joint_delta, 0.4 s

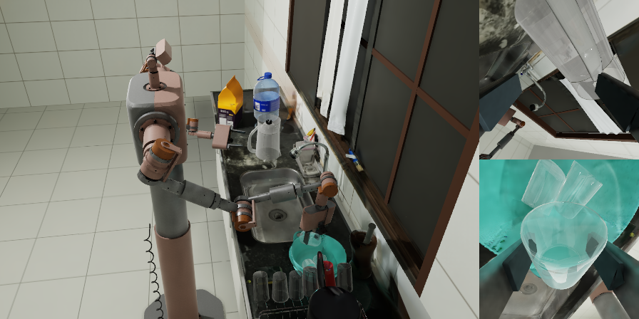R joints 149 -88 -79 -49 -14 114 53, 568 -389 230, -12 -5 -99, -90 -42 14, 52. L joints -58 -80 72 -100 -131 40 -24, 411 460 194, 94 -35 0, 28 75 61, 78. Camera 111 -1550 1445, 12 82 -56, 99 -14 0

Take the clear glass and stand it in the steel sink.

R506493494479497525498494 L517471490458545497590500
